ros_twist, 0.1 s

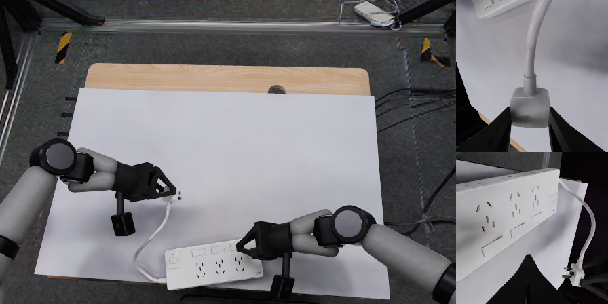R 299 16 86, -10 78 -62, -7 61 79, 0. L 407 180 109, -1 -64 -77, 6 77 -64, 33. Camera 197 -9 894, 36 7 -93, 5 -100 -6

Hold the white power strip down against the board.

right_twist: {linear: {x: -0.021, y: -0.046, z: -0.079}, angular: {x: -0.22, y: -0.10, z: 0.08}}
right_gripper: {position: 0.000}
left_twist: {linear: {x: -0.007, y: -0.002, z: 0.004}, angular: {x: 0.20, y: 0.03, z: 0.13}}
left_gripper: {position: 0.000}
